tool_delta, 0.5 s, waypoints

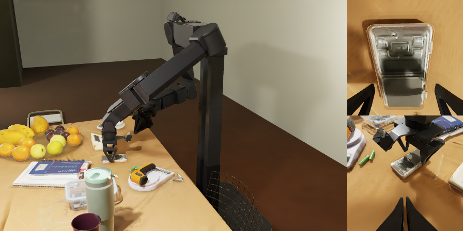R -193 720 1731, -40 49 -77, -89 0 46, 3. L -304 790 1598, -1 100 0, 19 0 -98, 80. Base. Camera 817, 0 34 94, 100 0 0

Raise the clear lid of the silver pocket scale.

R500500500500500500501 L500499501500500500499 B500500500
